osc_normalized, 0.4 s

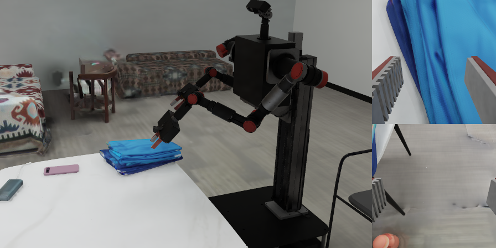R 318 -411 172, 80 -2 -61, -2 -100 1, 70. L 557 -5 134, 56 -31 -77, -16 -95 26, 42. Camera 1029 1741 888, -32 -88 -34, -94 34 0

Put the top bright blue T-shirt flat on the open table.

[0.000, 0.000, 0.000, 0.000, 0.000, 0.000, -1.00, -0.008, -0.242, -0.117, 0.007, 0.004, 0.001, -0.16]
